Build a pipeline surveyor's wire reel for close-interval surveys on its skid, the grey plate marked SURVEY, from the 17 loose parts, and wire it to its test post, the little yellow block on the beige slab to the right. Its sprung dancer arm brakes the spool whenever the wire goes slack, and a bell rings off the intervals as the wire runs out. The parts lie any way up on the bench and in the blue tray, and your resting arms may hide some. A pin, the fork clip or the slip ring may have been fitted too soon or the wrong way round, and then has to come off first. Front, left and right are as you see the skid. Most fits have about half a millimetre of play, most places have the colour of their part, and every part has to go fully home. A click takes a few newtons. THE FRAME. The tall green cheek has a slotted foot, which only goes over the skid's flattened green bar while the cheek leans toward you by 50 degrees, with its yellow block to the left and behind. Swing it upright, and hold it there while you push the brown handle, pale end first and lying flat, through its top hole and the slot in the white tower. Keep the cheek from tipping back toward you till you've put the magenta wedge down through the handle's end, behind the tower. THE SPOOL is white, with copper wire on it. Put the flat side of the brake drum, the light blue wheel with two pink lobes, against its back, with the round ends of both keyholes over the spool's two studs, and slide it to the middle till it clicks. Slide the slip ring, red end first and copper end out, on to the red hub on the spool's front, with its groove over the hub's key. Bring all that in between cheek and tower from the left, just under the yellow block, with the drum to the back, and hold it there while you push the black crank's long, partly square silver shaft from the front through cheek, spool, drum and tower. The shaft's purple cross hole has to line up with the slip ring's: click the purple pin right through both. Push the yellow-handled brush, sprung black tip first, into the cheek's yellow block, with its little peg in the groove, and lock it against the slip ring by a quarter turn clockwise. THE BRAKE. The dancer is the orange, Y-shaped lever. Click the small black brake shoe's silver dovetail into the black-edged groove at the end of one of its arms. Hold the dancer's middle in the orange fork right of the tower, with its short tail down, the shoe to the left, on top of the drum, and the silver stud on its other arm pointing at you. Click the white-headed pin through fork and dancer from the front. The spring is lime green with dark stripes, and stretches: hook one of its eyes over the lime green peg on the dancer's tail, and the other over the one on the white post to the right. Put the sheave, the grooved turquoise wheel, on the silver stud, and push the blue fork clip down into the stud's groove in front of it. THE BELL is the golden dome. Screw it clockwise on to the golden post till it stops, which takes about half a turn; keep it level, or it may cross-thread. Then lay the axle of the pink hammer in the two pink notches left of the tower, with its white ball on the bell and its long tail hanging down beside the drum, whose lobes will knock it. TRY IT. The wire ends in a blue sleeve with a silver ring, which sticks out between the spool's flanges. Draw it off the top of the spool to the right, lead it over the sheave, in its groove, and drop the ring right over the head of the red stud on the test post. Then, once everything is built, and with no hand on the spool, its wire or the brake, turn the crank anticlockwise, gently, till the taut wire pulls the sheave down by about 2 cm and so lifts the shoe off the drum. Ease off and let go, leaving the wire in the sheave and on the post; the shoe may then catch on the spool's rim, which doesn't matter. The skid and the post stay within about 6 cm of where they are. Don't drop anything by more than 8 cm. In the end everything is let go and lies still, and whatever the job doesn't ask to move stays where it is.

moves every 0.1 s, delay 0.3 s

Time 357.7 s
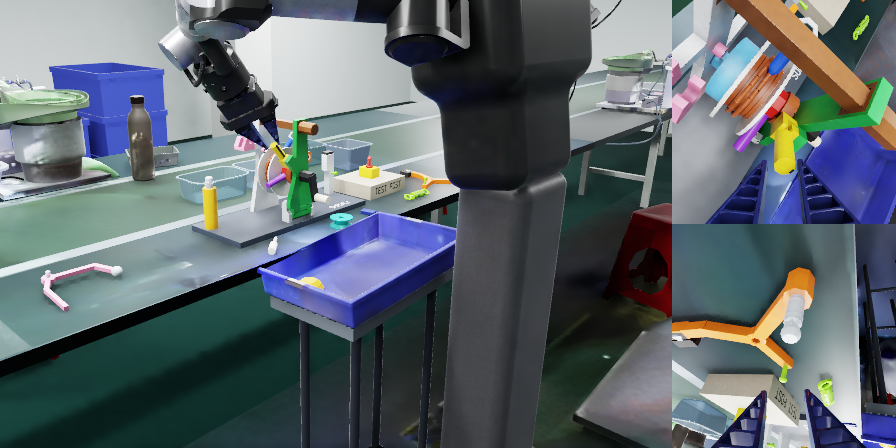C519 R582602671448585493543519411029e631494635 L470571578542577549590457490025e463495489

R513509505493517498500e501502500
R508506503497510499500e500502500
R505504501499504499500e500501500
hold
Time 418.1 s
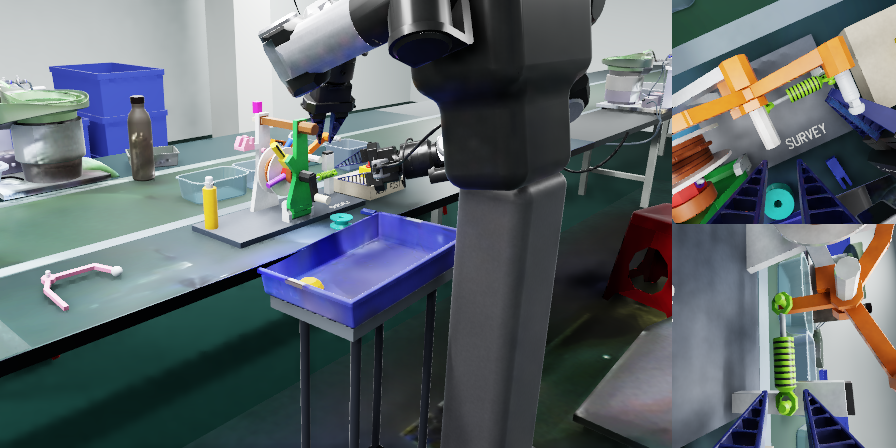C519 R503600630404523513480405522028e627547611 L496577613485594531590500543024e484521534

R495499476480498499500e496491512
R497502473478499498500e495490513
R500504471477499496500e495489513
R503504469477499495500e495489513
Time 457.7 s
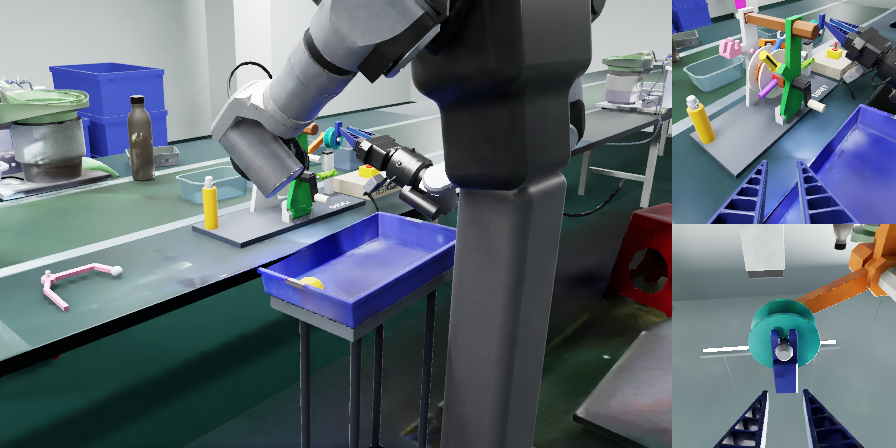C519 R507571627426473562436500423028e617563583 L477568523501527596600500499024e513501423

R504502498
R503501499
R502501499
hold
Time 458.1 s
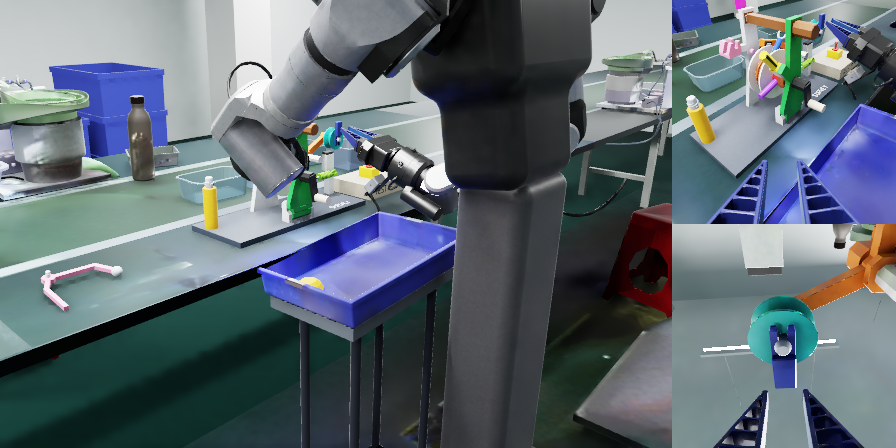C519 R508571626426473562436500423028e617563583 L477568523501527596600500499024e513501423

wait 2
L498501501500499499500e499500500
L495502504500496495500e499502501
L490504508499492491500e498503501
L487504511499488486500e498504501
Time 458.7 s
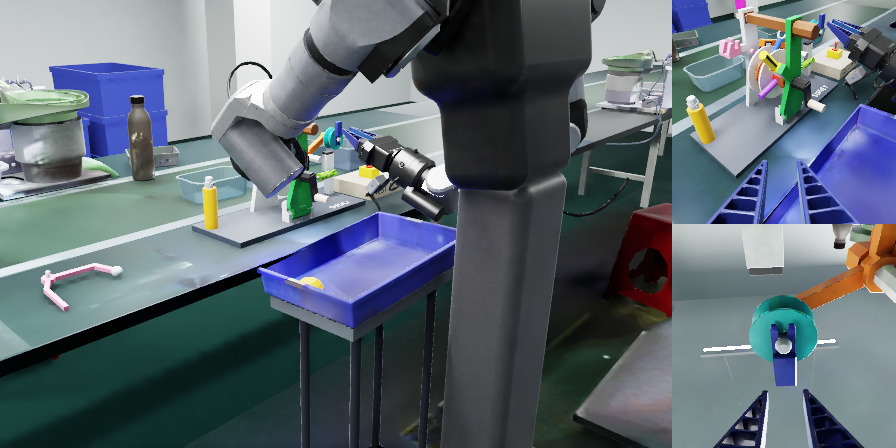C519 R509571626426473562436500423028e618563582 L477568523501527596600500499024e512501423

L486506513499485482500e497505501
L484509513499482479500e497507502
L485511513500480475500e496508502
L486514513500478472500e495509503
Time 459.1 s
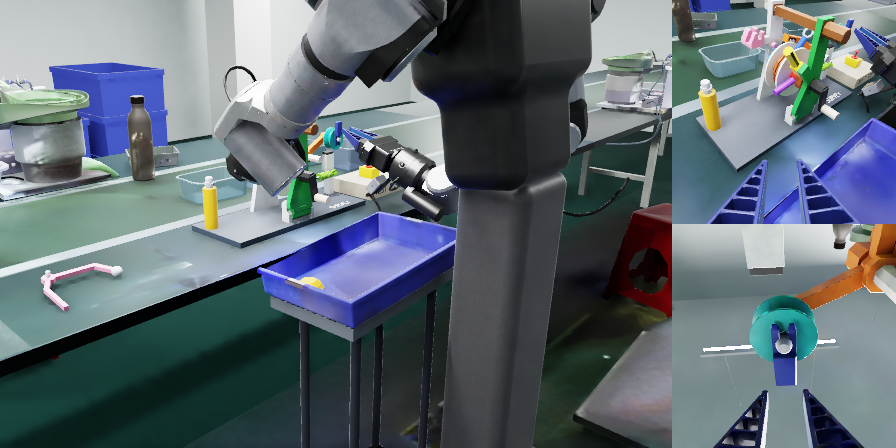C519 R509571626426473562436500423028e618563582 L472570526492529595598484514025e512503424

L490517511500477470500e495510503
L495519509500477469500e495510503
L500522506499476468500e495510504
L505523504498476468500e494510504
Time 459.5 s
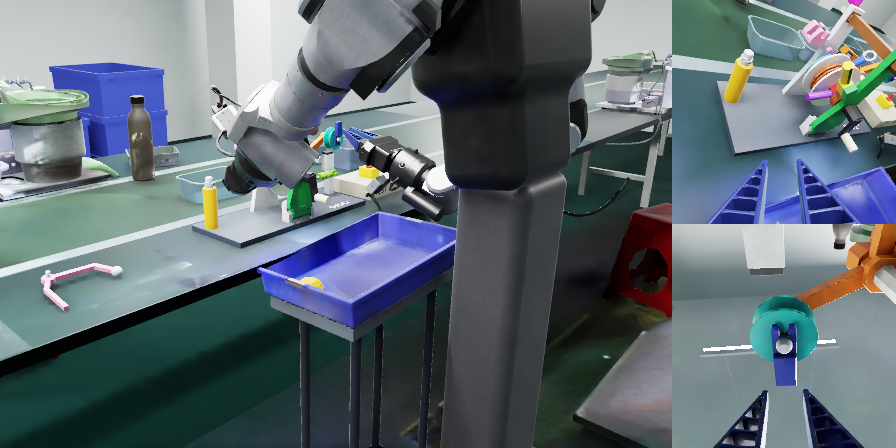C519 R509571626426473562436500423028e618563582 L464577531473539588570445546025e510507425

L511524502498477468500e493509504
L516523500497478470500e493508505
L520522498496479472500e494508504
L524520497496481474500e495508504
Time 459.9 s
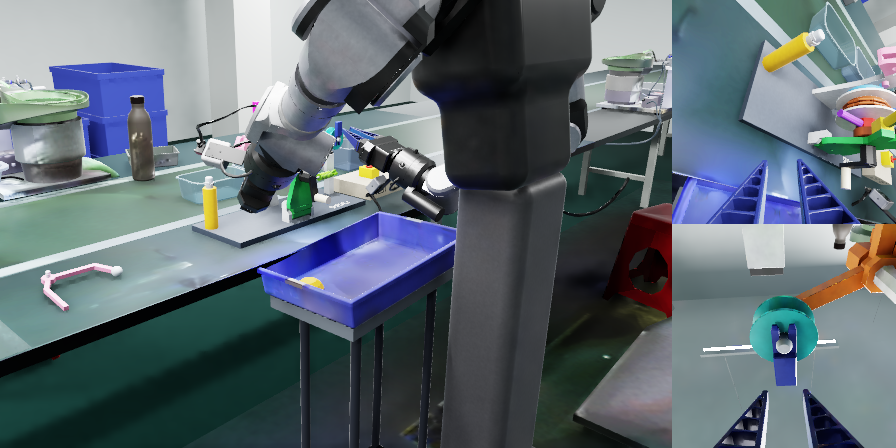C519 R509571626426473562436500423028e618563582 L465586532465554577523426563025e508510426

L524517495495484478500e495507504
L523514494495486481500e496505503
L520510495496489485500e496504503
L515507497497492490500e497503502
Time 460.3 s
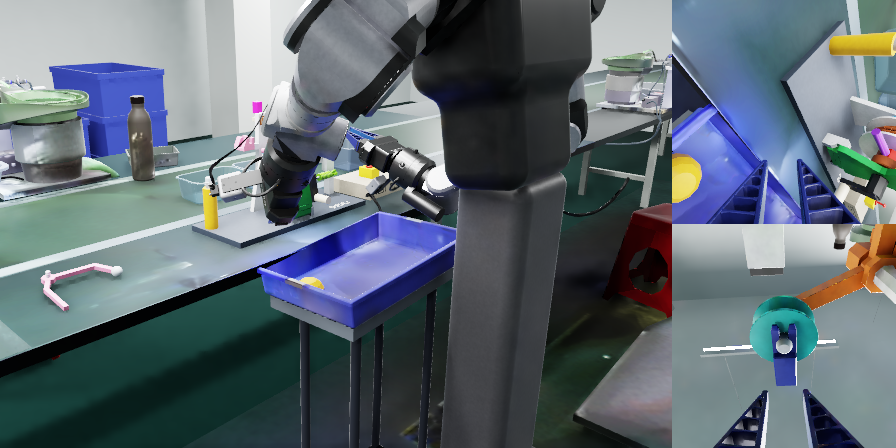C519 R509571626426473562436500423028e618563582 L474597529471574560468433567025e506513428

L510503499498495494500e498502501
L505501500e499501501
hold
hold
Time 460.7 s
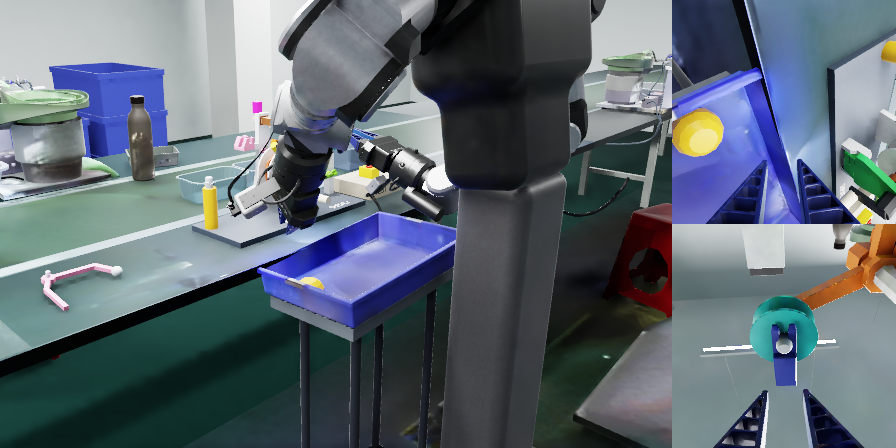C519 R509571626426473562436500423028e618563582 L480600527476581553449443565025e505515429

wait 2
L499503500500498498500e498502501
L498511498498493494500e496508505
L497522495494486489500e492518510
L499530495492480484500e489526516
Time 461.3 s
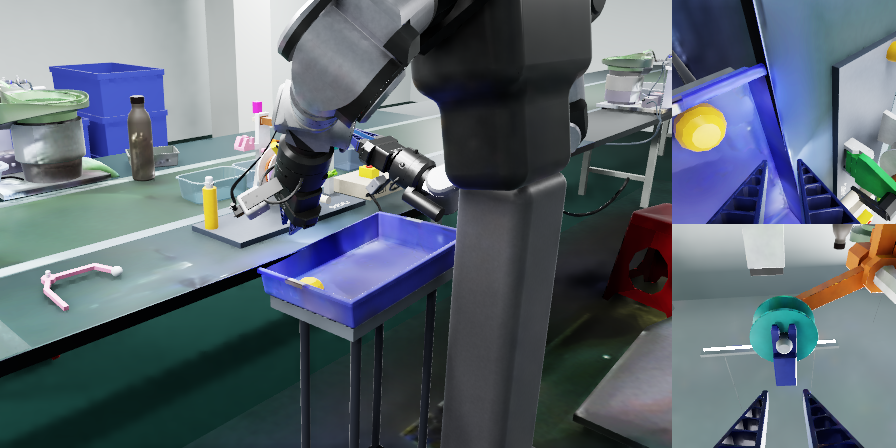C519 R509571626426473562436500423028e618563582 L480601527476582553448444564025e504516429

L503534497490478482500e485530522
L509534498487477481500e481531528
L514530501486478481500e479529533
L516524502485481483500e479525536
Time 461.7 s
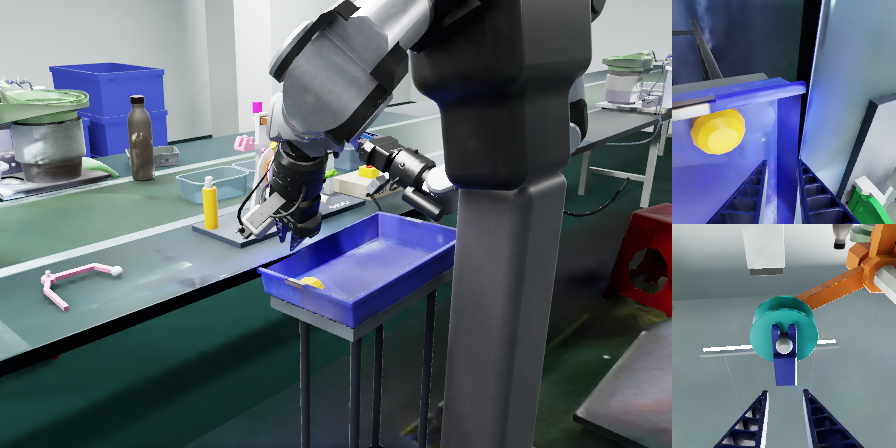C519 R509571626426473562436500423028e618563582 L481612525484591537421465551025e499524436

L516517501484484486500e479521537
L514510501485488490500e482515534
L510505500488492494500e486510527
L505502500493496497500e492505517
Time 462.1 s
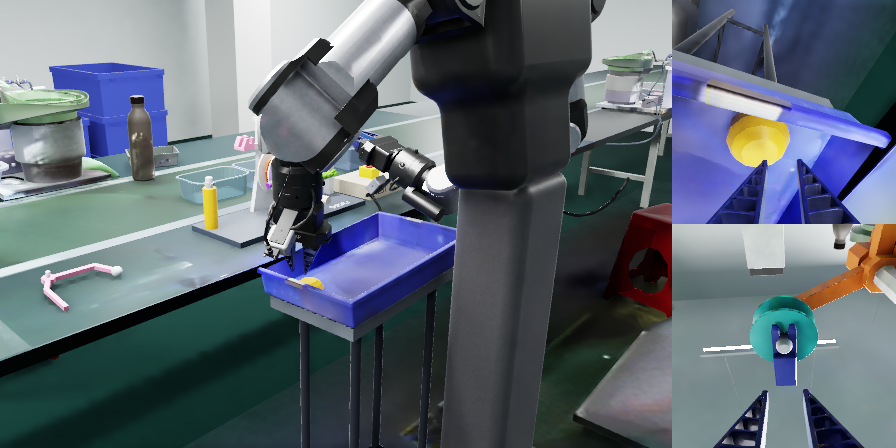C519 R509571626426473562436500423028e618563582 L488623524501599512404498528025e492535449

L502501500497499499500e496502507
hold
hold
hold
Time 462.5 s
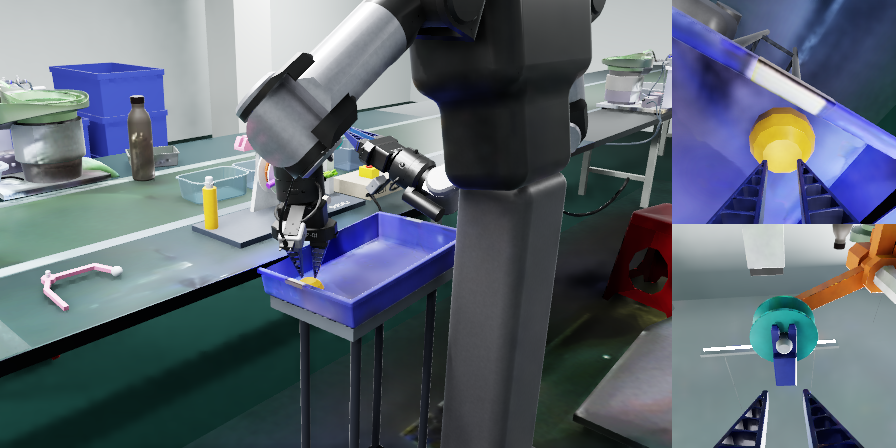C519 R509571626426473562436500423028e618563582 L491624524506600501402506520025e488538457

hold
L499500499500500500540
L499500500500500500540
L500500500500500500532
L500500500500500500513
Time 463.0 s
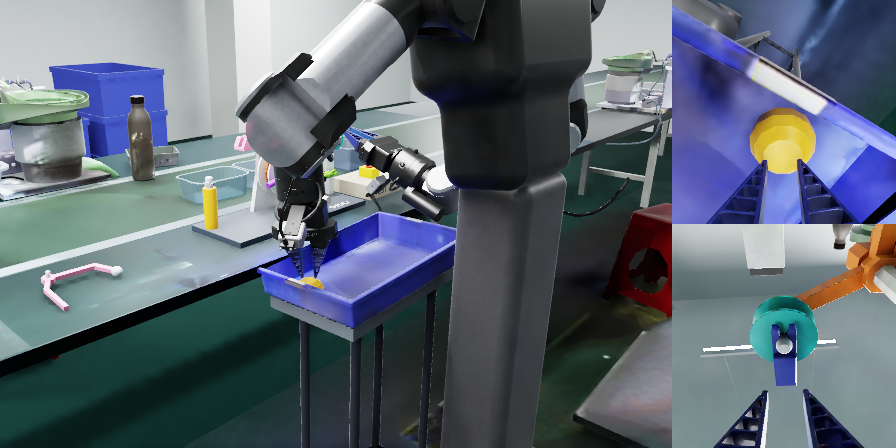C519 R509571626426473562436500423028e618563582 L491624524506600501402506520038e487538457

L500500500500500500505
hold
hold
hold
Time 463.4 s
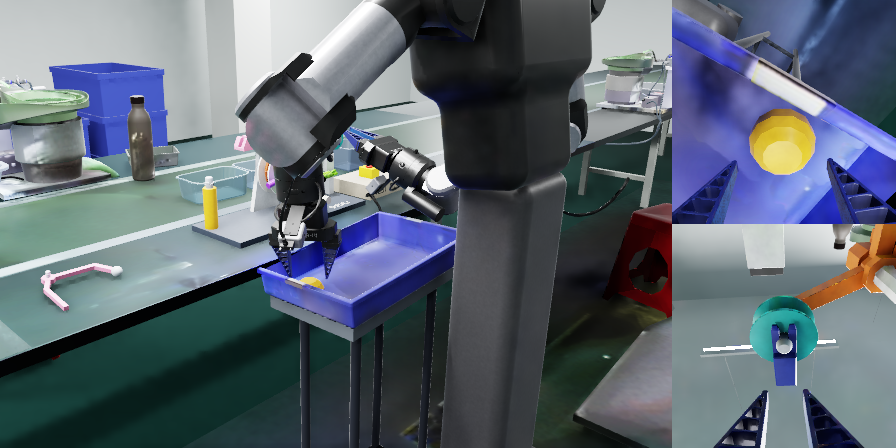C519 R509571626426473562436500423028e618563582 L491624524506600501402506520070e487538457

L500505499502501499500
L500509499504502498500
L499512497
L499511499
L501507500
L501507499
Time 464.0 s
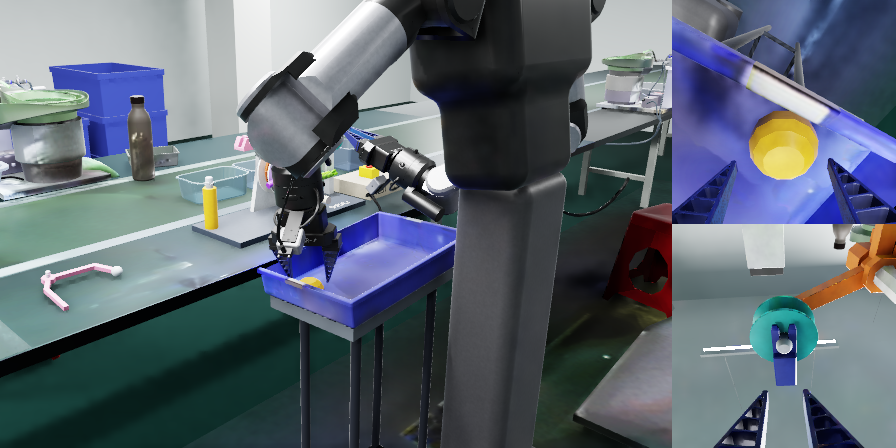C519 R509571626426473562436500423028e618563582 L491627524508600504403507522071e488538456

L501508500
L501508499
L500505500500501500460
L500502499500500500460
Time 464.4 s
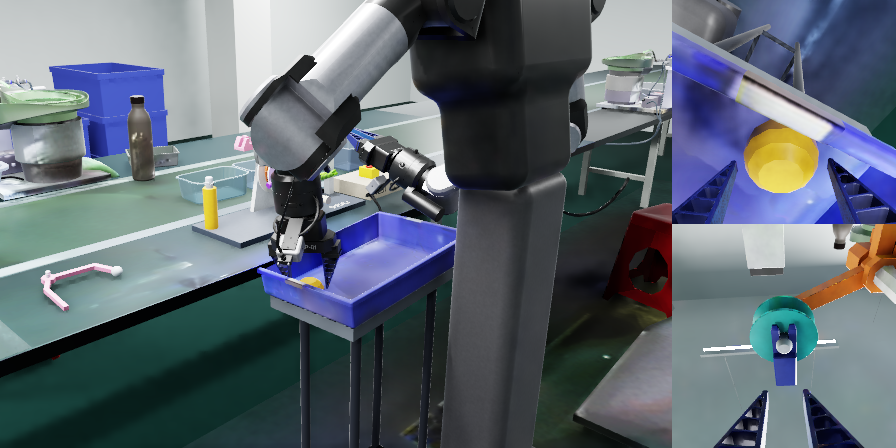C519 R509571626426473562436500423028e618563582 L491630524508600504403507522071e489539456

L500501500500500500460
L500500500500500500460
L500500500500500500460
L500500500500500500460
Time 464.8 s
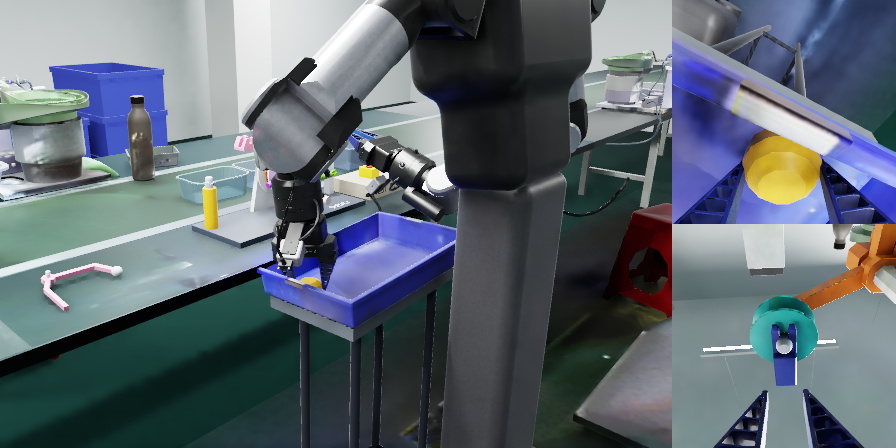C519 R509571626426473562436500423028e618563582 L491631524508600504403507522056e489540456

L500494500
L500488500
L499485501
L499485501
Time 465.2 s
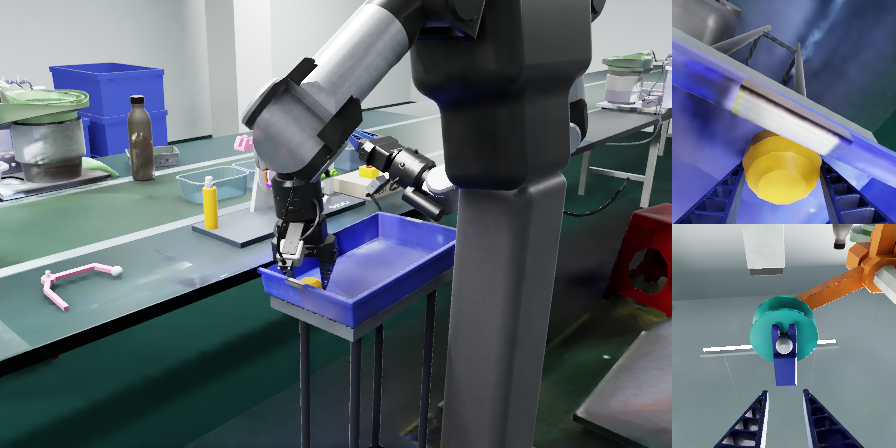C519 R509571626426473562436500423028e618563582 L491631524509600504403508522056e489539456

L499486501
L499492501
L499497501
hold
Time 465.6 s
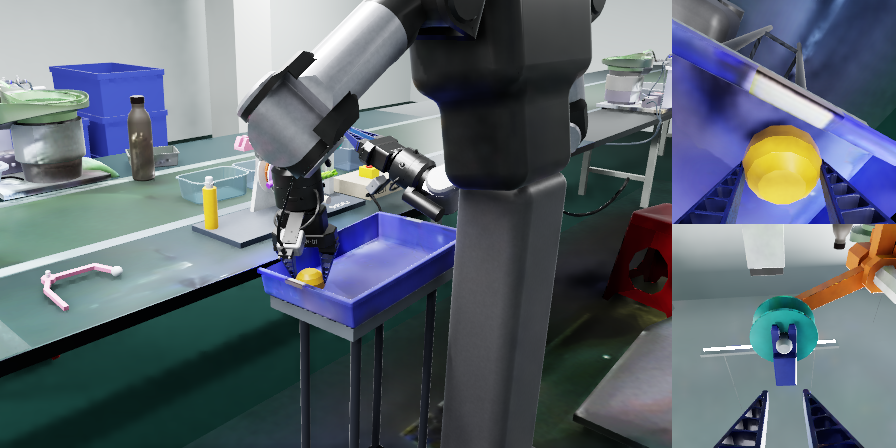C519 R509571626426473562436500423028e618563582 L491626524509600504403508522056e488538455

hold
L499486501e495493498
L499463501e486480496
L499458501e485477496
L500477502e493488498
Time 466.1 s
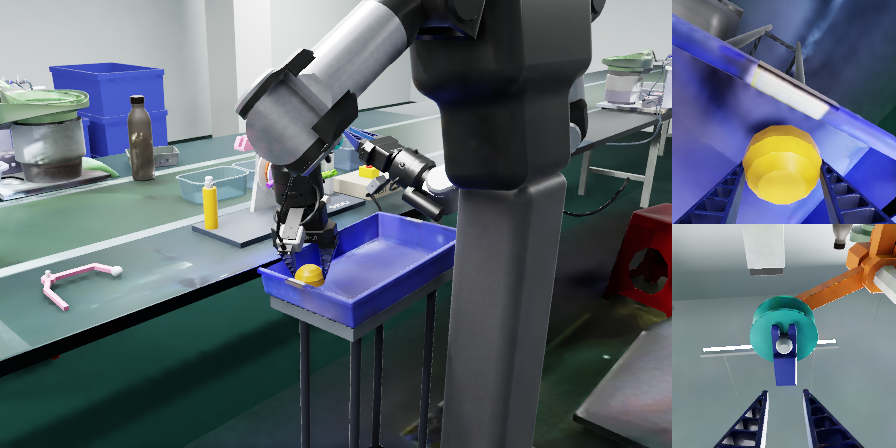C519 R509571626426473562436500423028e618563582 L491624524509600504403508522056e487536455

L501495501
hold
hold
hold
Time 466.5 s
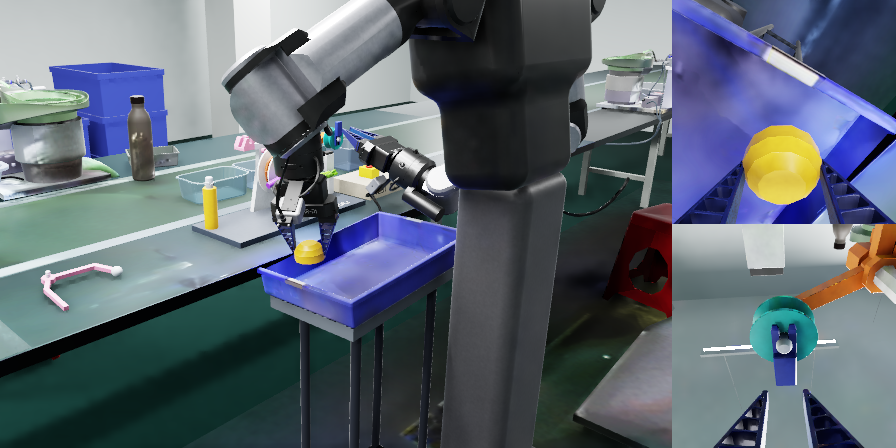C519 R509571626426473562436500423028e618563582 L491612524508600504403507522056e483530454

L495500502499498500490e498500503
L481499507498492502490e494501510
L464497515497485503490e488501519
L450492523496479504490e483500529
L439485530496473505490e479497537
L437476536497469505490e478492543
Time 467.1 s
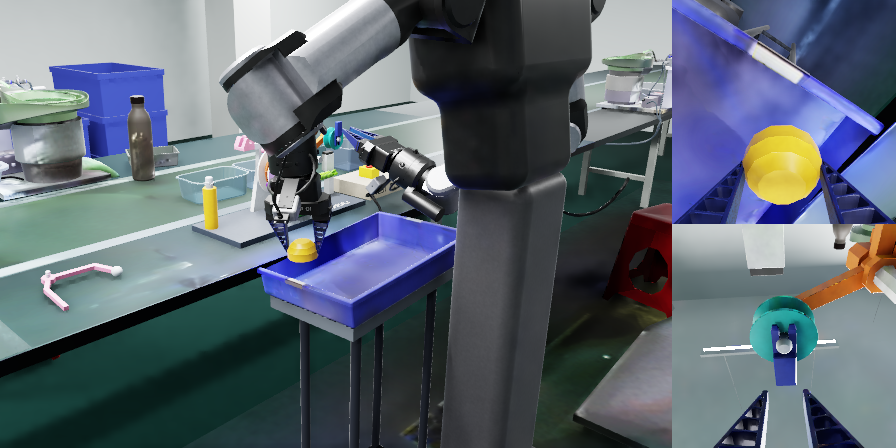C519 R509571626426473562436500423028e618563582 L484611527506600502401506511056e480530459

L439466539498467504490e478487546
L445459540499467503490e481483547
L454455538500469502490e484479545
L465454535501472500490e487477540
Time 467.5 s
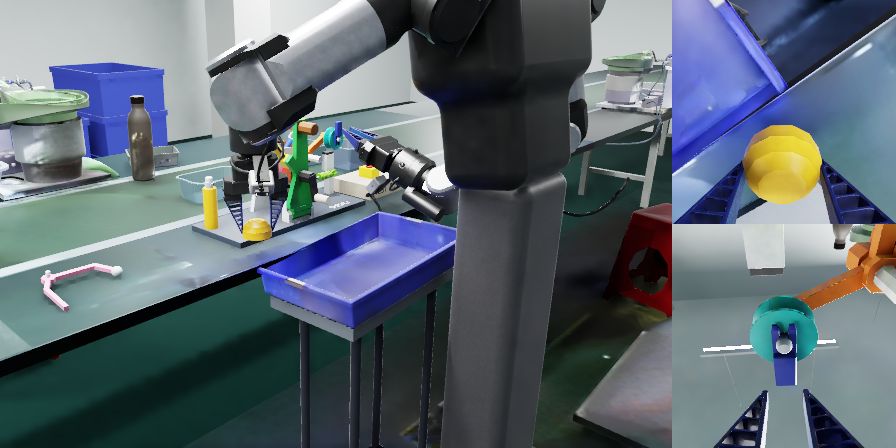C519 R509571626426473562436500423028e618563582 L459602541500600498406499466056e472527475

L475458530502477500490e491477534
L483466522502482499490e495481525
L491480512501490499490e497489515
L496492505500496500490e499496506
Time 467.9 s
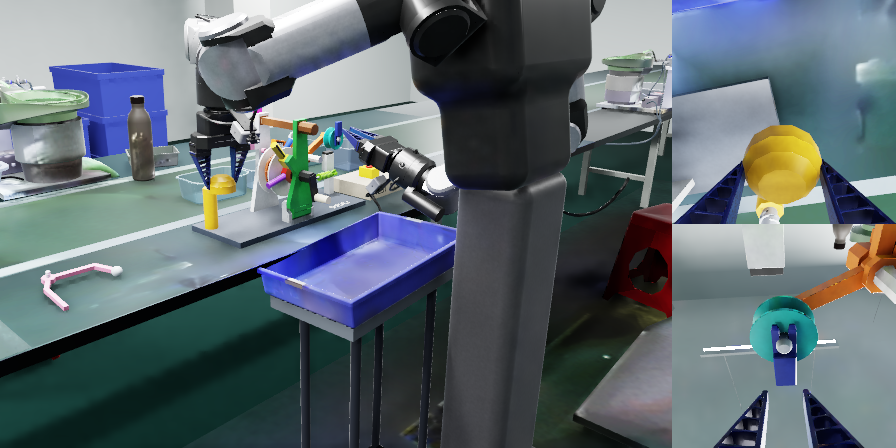C519 R509571626426473562436500423028e618563582 L444583555500600500428499431056e467520491

hold
hold
hold
hold
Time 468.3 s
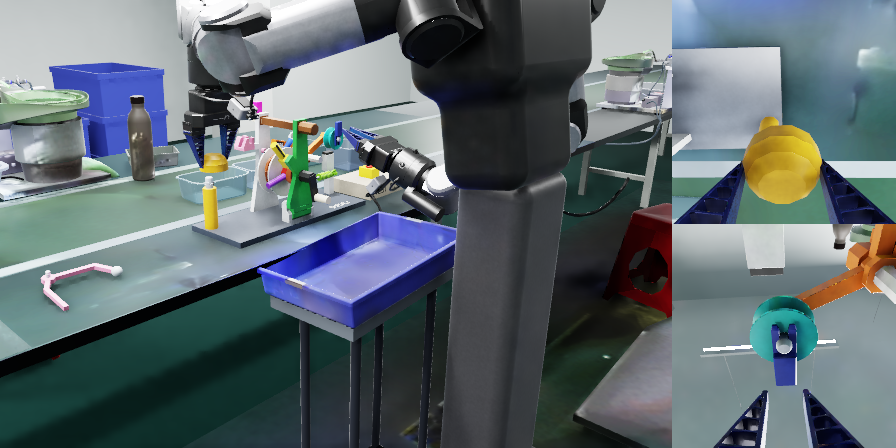C519 R509571626426473562436500423028e618563582 L442578559500600500434501425056e466516496

L498502503e501500504
L494506514500500499490e502500516
L489510525e504499528
L486511528e506497533
L487510523e507496530
L492506514e505497519
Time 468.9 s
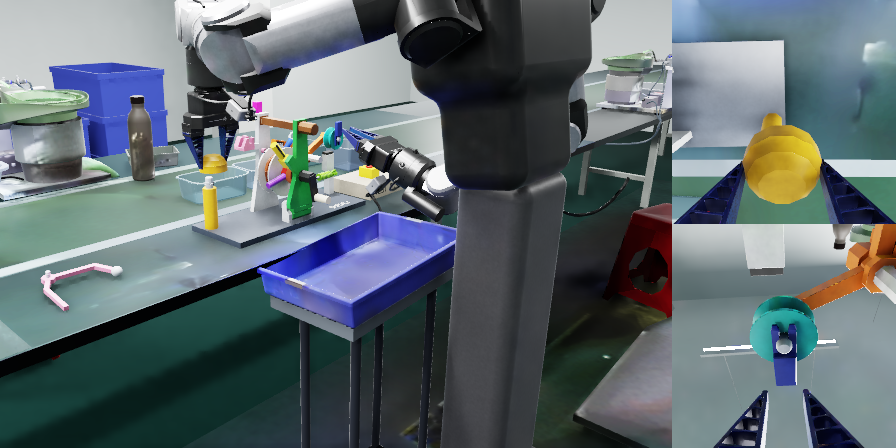C519 R509571626426473562436500423028e618563582 L439581564501600500434501425056e467515502

L496502505e502499507
L498500501
hold
hold
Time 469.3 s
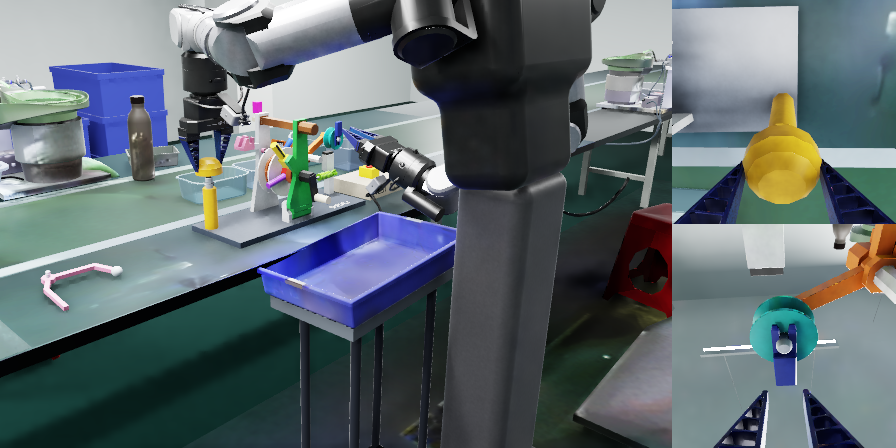C519 R509571626426473562436500423028e618563582 L436583570501600500434501425056e468515511

hold
L500501501
L500503501500500501490
L500504500
L501505500
L500505500
L500504499
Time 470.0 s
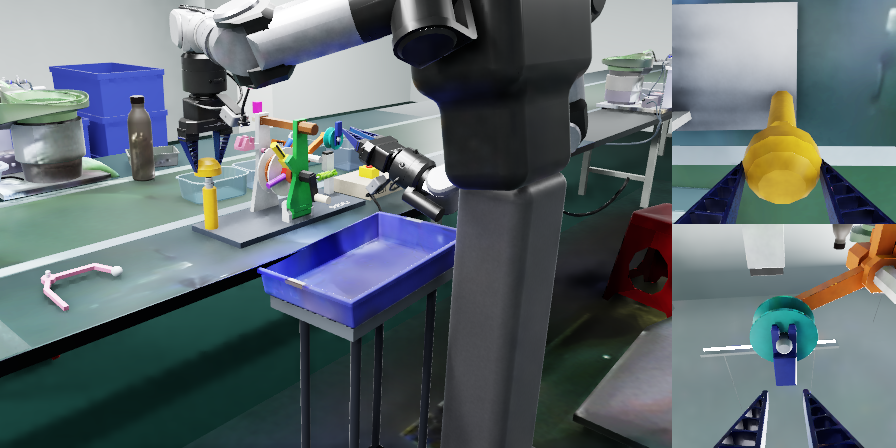C519 R509571626426473562436500423028e618563582 L436584571501600500434501424056e469515512

L500504498e498496496
L500504499e498496496
L499503499
L500503500
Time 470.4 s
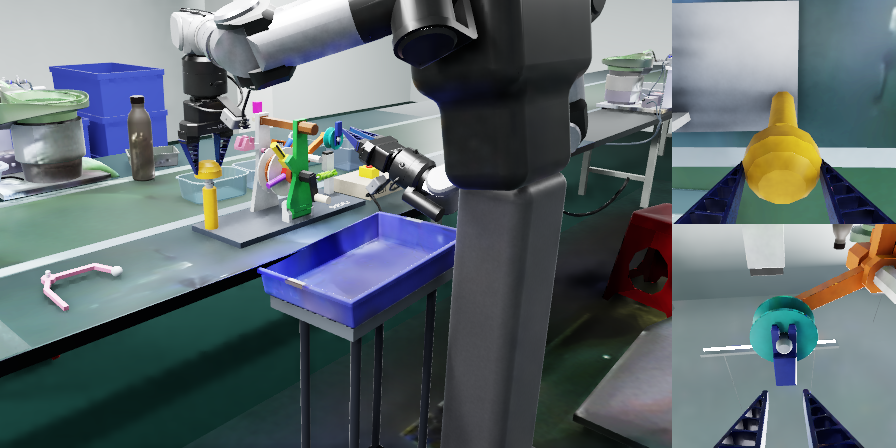C519 R509571626426473562436500423028e618563582 L436586571501600501434501425056e469515512

L501504499
L501504499
L501505499
L500504500
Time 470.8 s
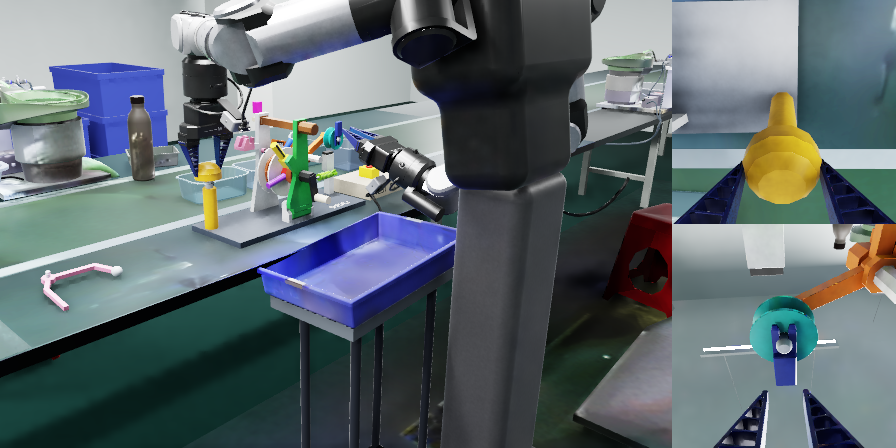C519 R509571626426473562436500423028e618563582 L436586571500600500434500424056e469514512

L500503499
hold
hold
hold
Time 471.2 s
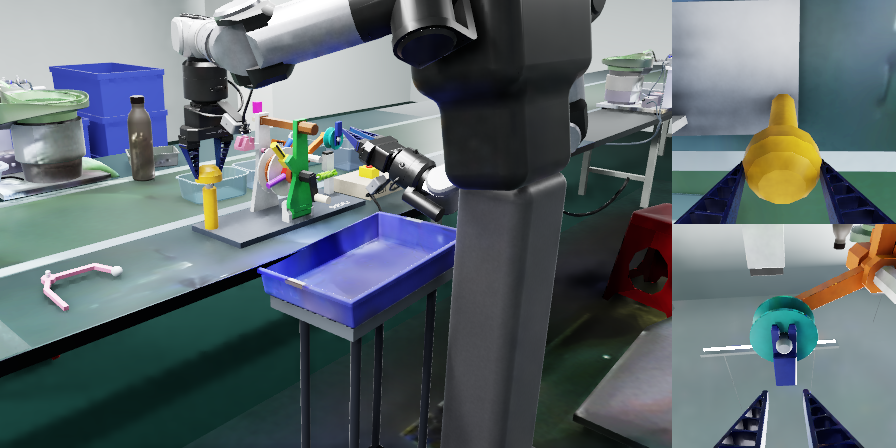C519 R509571626426473562436500423028e618563582 L436587571501600500434501424056e469515512

L500502499500500500504
L500503499
L500505499
L500505499
L501506499
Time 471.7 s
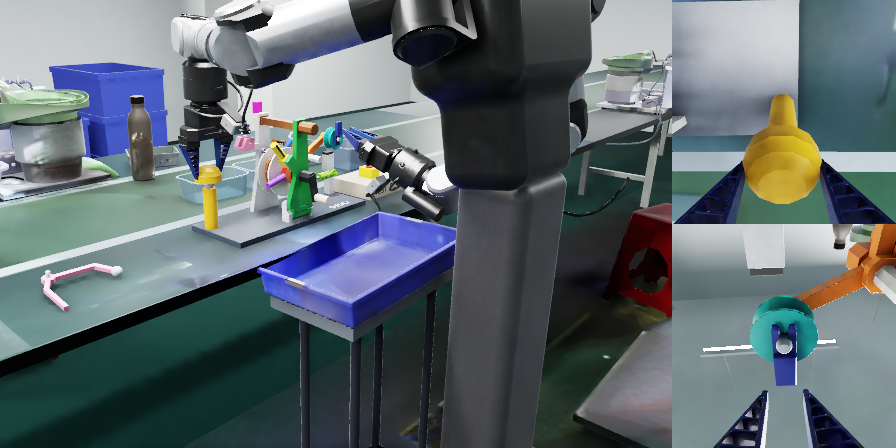C519 R509571626426473562436500423028e618563582 L436587571500600500434500425056e469515512

L501507499
L501507499
L501507498
L502506498
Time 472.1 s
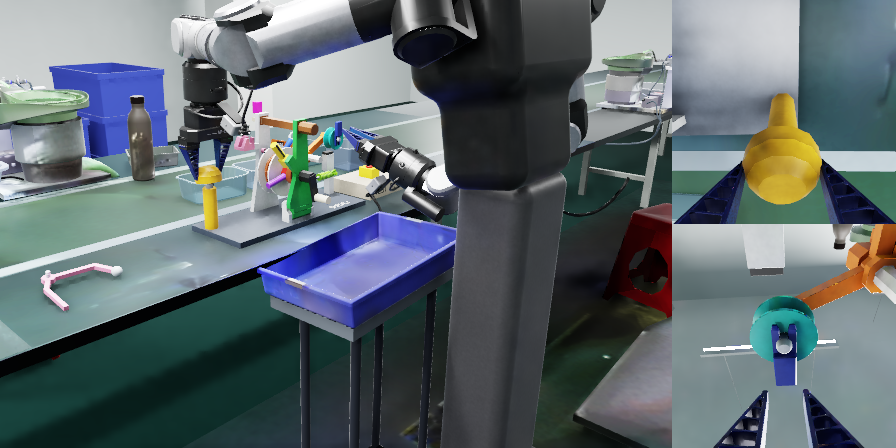C519 R509571626426473562436500423028e618563582 L435588571500600501434501425056e469515512

L502506497
L502506497
L502505497
L502505497
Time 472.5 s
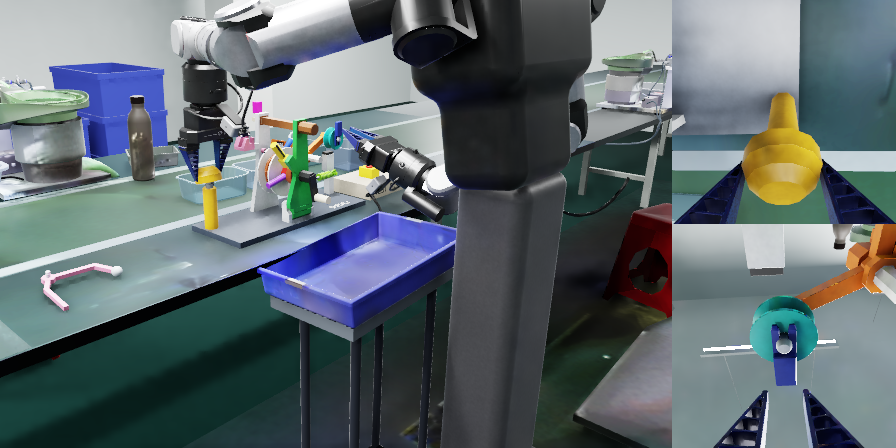C519 R509571626426473562436500423028e618563582 L435589571500600501434501425056e469515512

L502505497
L502505497
L502505497
L502505497
L502505497
L502505497
L502505497
L502505497
L502503497499508500500
L502500497499517500500
L502501497499520499500
L501501498499519499500
L501501498500518499500
L501501498500519500500
L501502498499519500500
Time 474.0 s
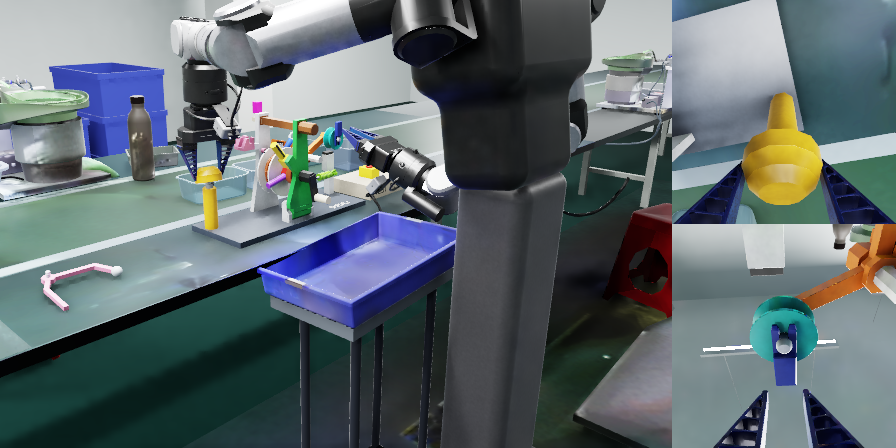C519 R509571626426473562436500423028e618563582 L436588571500600501418500443056e469515511

L501502498499519500500
L500501498499519499500
L500501497500519499500
L500502498500518500500
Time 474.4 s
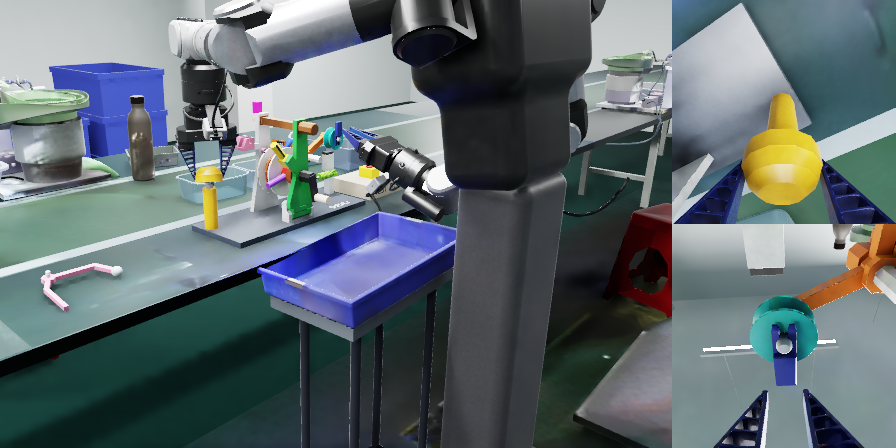C519 R509571626426473562436500423028e618563582 L436589571500600501404500473056e468514511

L500502498499519500500
L500502498499519500500
L499501497499519500500
L499501497500519500500
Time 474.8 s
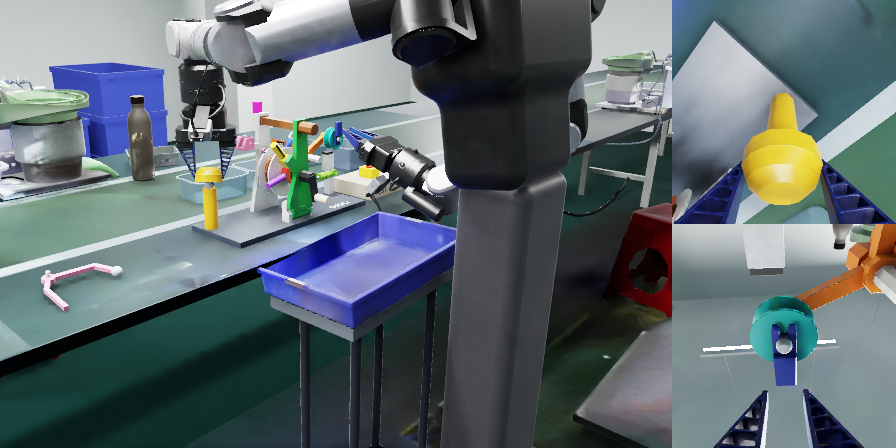C519 R509571626426473562436500423028e618563582 L436589571500600501400500502056e468514512

L499502498500518500500
L499502498499518500500
L499501498499519500500
L499501498500519500500
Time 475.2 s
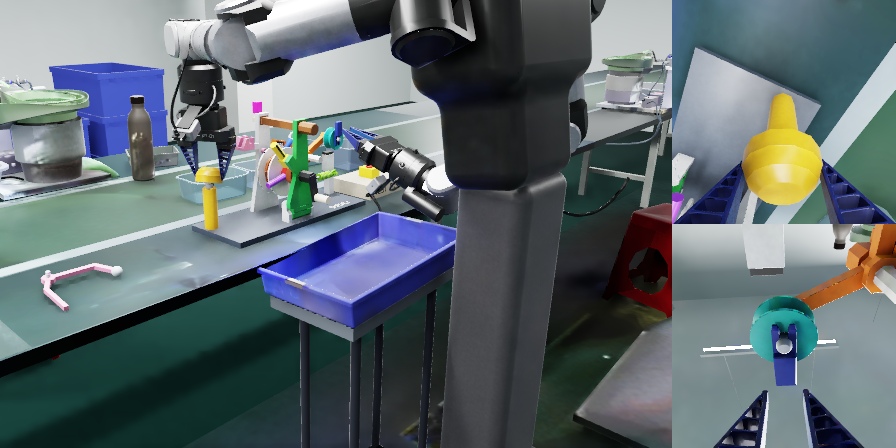C519 R509571626426473562436500423028e618563582 L436589571500600501405500531056e469513513

L498502498500518500500
L499502498500519500500
L498501498499519501500
L498501498499518501500
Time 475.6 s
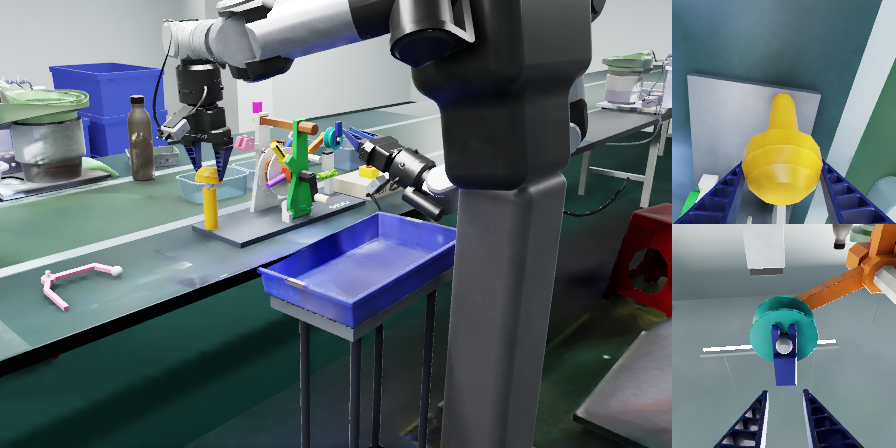C519 R509571626426473562436500423028e618563582 L436589571501600501416500555056e469512514

L498501499500519500500
L498502499500519500500
L498501499500518501500
L498501499500519501500
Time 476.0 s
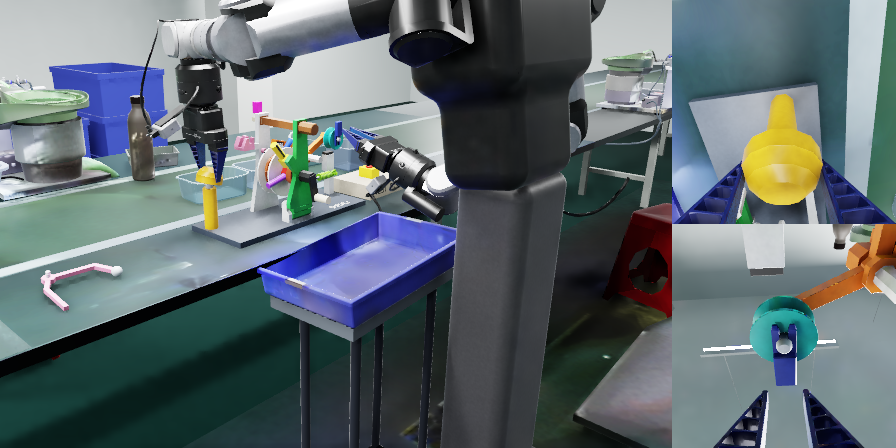C519 R509571626426473562436500423028e618563582 L436589571501600500439500579056e469512516

L498501499500519500500
L498501499500518500500
L498501499500518501500
L498501499500519501500
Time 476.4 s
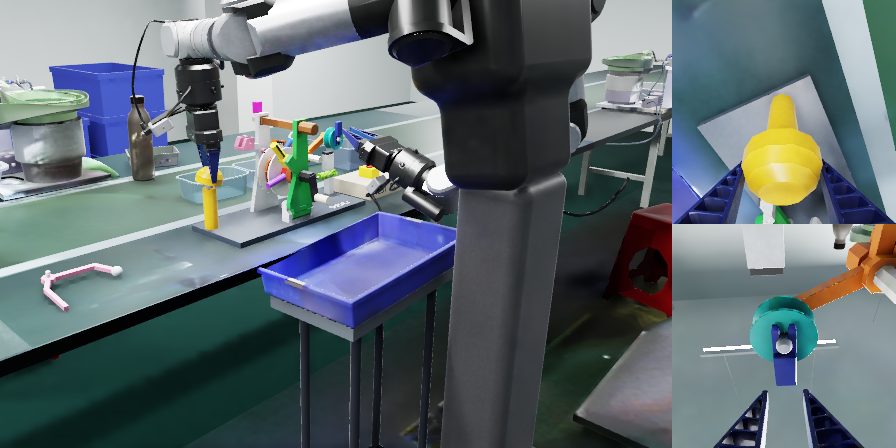C519 R509571626426473562436500423028e618563582 L436589571501600500461500592056e470511517

L498501500500520501500
L498501500500519500500
L498501500500518500500
L498501500500518501500
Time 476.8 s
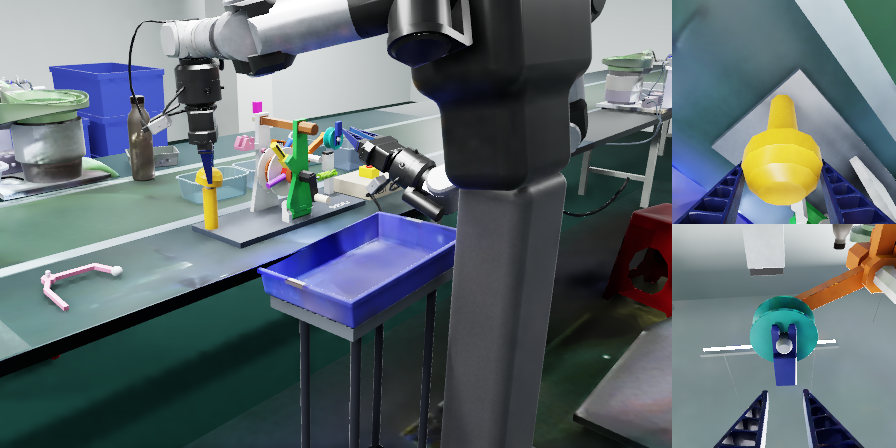C519 R509571626426473562436500423028e618563582 L436589571501600500490500599056e470511519

L498501500500519501500
L498501500500520501500
L498501500500519501500
L498501500500519501500
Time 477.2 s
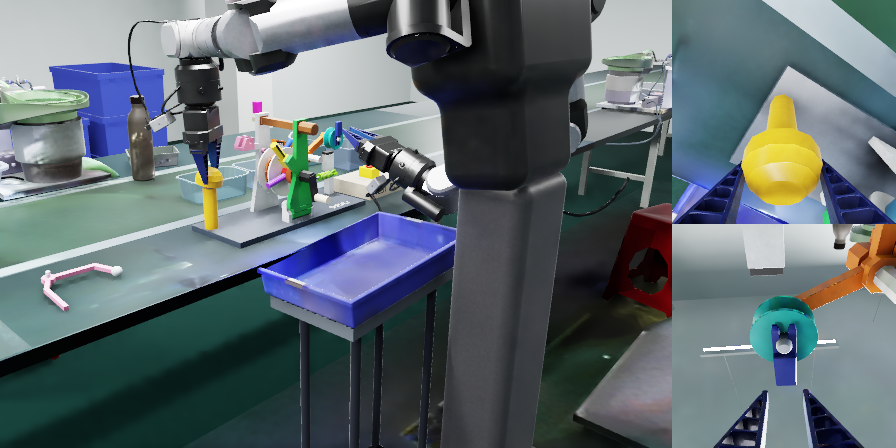C519 R509571626426473562436500423028e618563582 L436589571501600500522500597056e471510521

L498501501500519500500
L498501501500519500500
L499501501501518501500
L499500501501519501500
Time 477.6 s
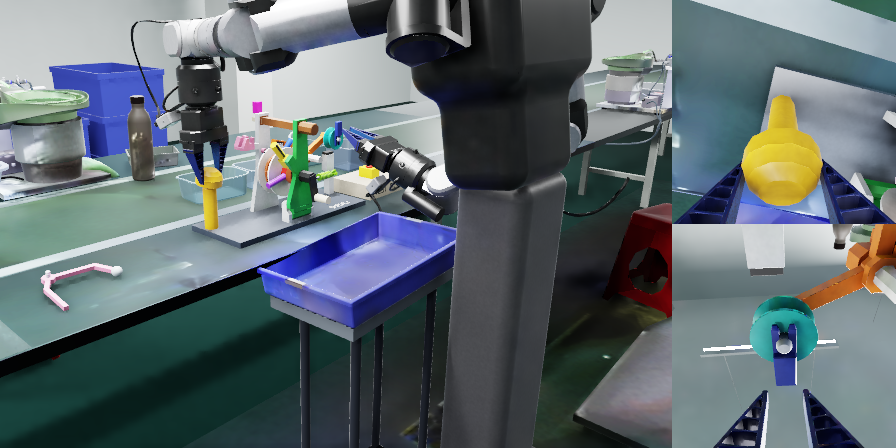C519 R509571626426473562436500423028e618563582 L436590571501600499550500586056e472510521

L499500501500520500500
L499500501500520500500
L499500501500519501500
L499500501501519501500
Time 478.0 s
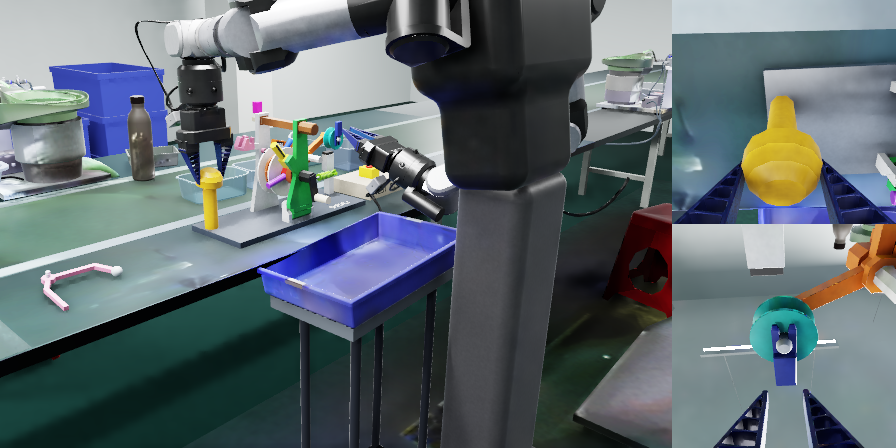C519 R509571626426473562436500423028e618563582 L436590570500600500573500568056e472510522

L499500501501520500500
L499500501500520500500
L499500501500519500500
L499500500500519500500
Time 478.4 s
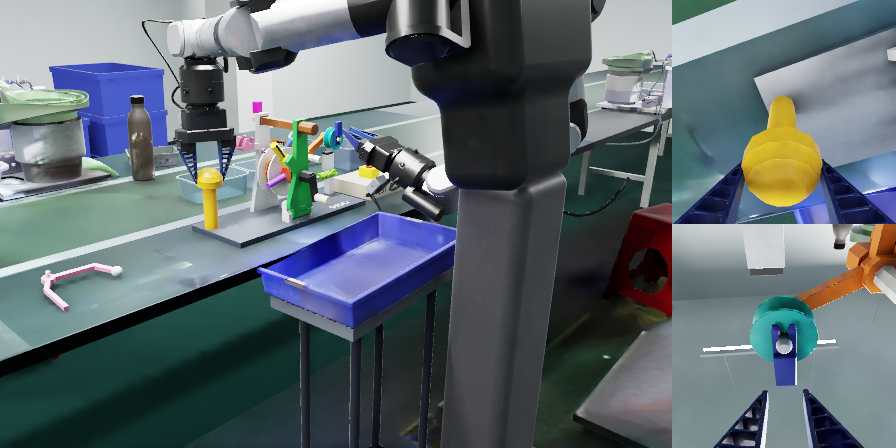C519 R509571626426473562436500423028e618563582 L436590571500600500590500544056e472510522

L500500500501519500500
L500500501501519500500
L500500501500520500500
L500500500500519501500
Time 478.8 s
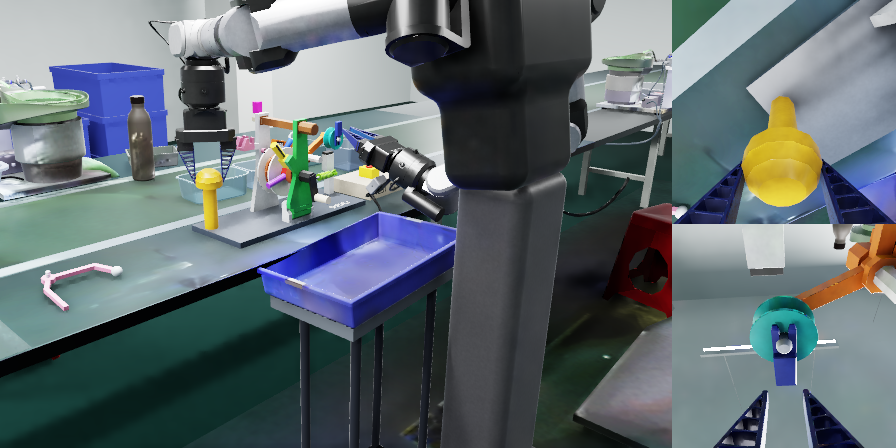C519 R509571626426473562436500423028e618563582 L436590571500600500598500520056e472510522

L500499500500519501500
L500500501500520500500
L500500501500520500500
L500500500500519500500
